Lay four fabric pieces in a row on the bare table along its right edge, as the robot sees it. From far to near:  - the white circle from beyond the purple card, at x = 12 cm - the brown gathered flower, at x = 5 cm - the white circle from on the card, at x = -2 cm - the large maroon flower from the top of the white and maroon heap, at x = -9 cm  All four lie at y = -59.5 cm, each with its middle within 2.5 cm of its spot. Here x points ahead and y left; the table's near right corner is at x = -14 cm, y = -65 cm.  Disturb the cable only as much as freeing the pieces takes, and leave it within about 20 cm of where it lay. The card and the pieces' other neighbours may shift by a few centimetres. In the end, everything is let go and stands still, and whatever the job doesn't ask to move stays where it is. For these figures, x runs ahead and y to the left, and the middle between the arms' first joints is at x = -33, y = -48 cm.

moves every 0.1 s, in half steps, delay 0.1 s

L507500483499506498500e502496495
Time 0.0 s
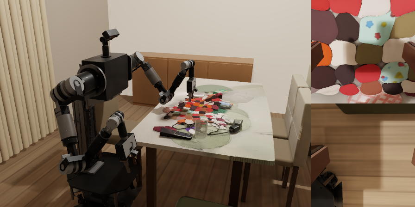C520 R472710566521598495466503406074e406703563 L575686777502600498466499406075e530681796

L524500432496522495500e508486482
L537502372495540493500e516474469
L535504326495554491500e521462457
L523508298492560490500e522456448
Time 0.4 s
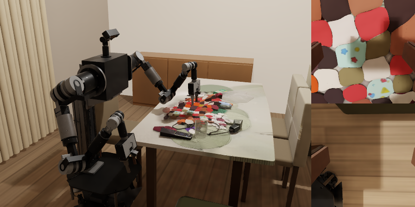C520 R472710566521598495466503406074e406703563 L581687756506600494445498416075e533677791

L504514291492560490500e521452446
L487518305493556492500e517452447
L478520338495546493500e513456453
L476518381498534494500e509464465
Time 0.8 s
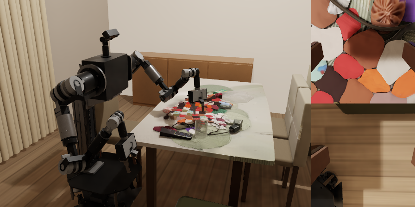C520 R472710566521598495466503406074e406703563 L581690711508598484415499448075e537668780

L485512433499520496500e505478479
L494506479500506500500e502492493
hold
hold
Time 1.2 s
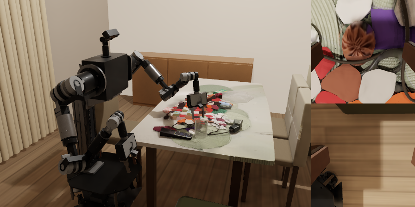C520 R472710566521598495466503406074e406703563 L578692699508598482409500459075e538663776

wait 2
L504528499504500501500e505498507
L509582501510500505500e513494519
L510592509513500506500e514494521
L505542509507500502500e505498509
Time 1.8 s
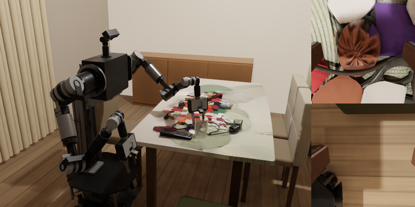C520 R472710566521598495466503406074e406703563 L579703698506599486409500459075e539663778

L501506502
hold
hold
hold
L503502501500500500489
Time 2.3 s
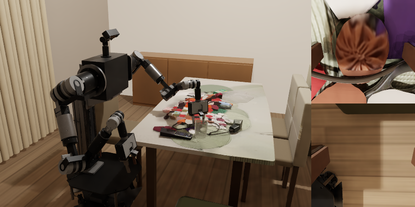C520 R472710566521598495466503406074e406703563 L580706699505599488409500459075e540662779

L503504501500500500489
hold
L500504500
L500504500
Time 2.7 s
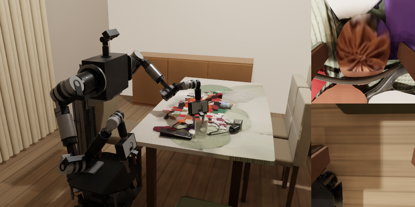C520 R472710566521598495466503406074e406703563 L580707699505599488409500459065e540662779

hold
L500504500
L500506500
hold
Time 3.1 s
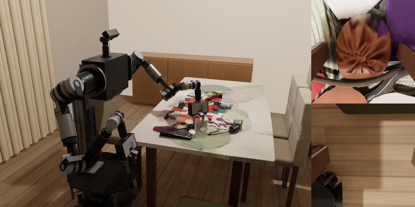C520 R472710566521598495466503406074e406703563 L580708699505599488409500459065e540663779

L500502500
L500504500
Le506494506
L500504500e506494506
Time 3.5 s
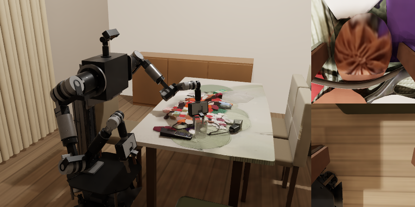C520 R472710566521598495466503406074e406703563 L580708699505599488409500460065e540663779

L503504501
L500500500
hold
L500498500
L498496501
hold
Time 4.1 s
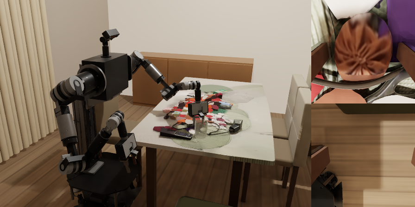C520 R472710566521598495466503406074e406703563 L580708699505599488409500460064e540662780

L500500500
L500502500
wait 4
L500500500500500500495
L500500500500500500495
L500500500500500500492
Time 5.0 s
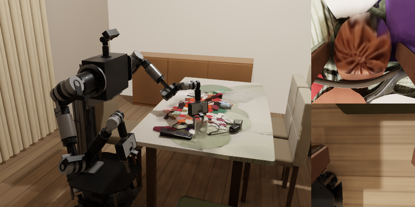C520 R472710566521598495466503406074e406703563 L580708699505599488409500460061e540662780

L500500500500500500492
L500500500500500500492
L500500500500500500492
L500500500500500500492
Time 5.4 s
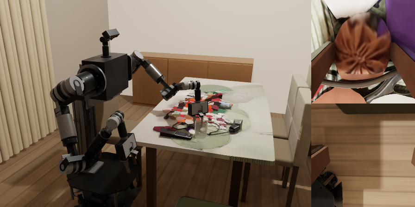C520 R472710566521598495466503406074e406703563 L580708699505599488409500460050e540662780

L500500500500500500494
L500500500500500500495
L500500500500500500495
hold
L500500500500500500506
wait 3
L501498497
L502496495
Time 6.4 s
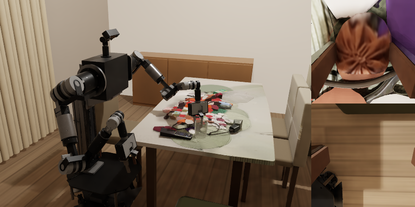C520 R472710566521598495466503406074e406703563 L580708699505599488409500459047e540662779

L504494488
L504494482
L504486482
L502478482
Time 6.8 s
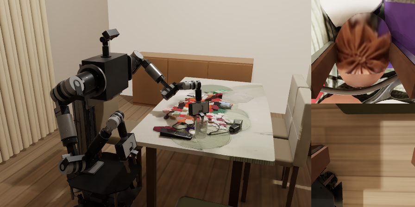C520 R472710566521598495466503406074e406703563 L581707696505599488409500459047e540660777

L488456479500504500500
L473438478498506501500
L453438474496510499500
L435444472496514499500e504484492
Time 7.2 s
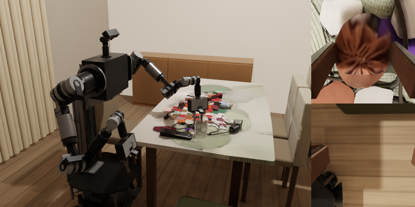C520 R472710566521598495466503406074e406703563 L576697692505599487407500463047e541655773

L429448473496516501500e504482488
L431446474497516499500
L435448472497516499500
L438452475496514501500
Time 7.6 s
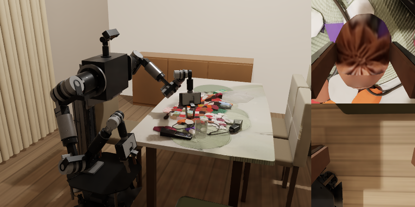C520 R472710566521598495466503406074e406703563 L561685686503599485403499474047e541653770

L466474487498508501500
L494496496
L499500498
hold
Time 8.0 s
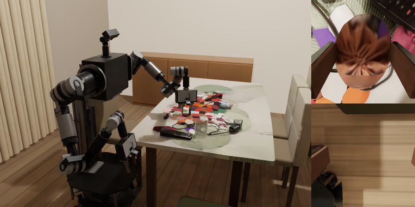C520 R472710566521598495466503406074e406703563 L555681684502599483402498479047e540651766

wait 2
L490504491500506500500e496504495
L458520466498522501500e485510482
L420536437494542502500e471518468
L388546419493556505500e460524455
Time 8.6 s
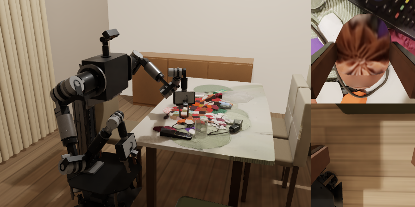C520 R472710566521598495466503406074e406703563 L548683678499598482400498492047e537653763

L364550411491564503500e451524447
L351544409486566503500e446524445
L352536419486564503500e445520447
L368526433486556503500e450514454
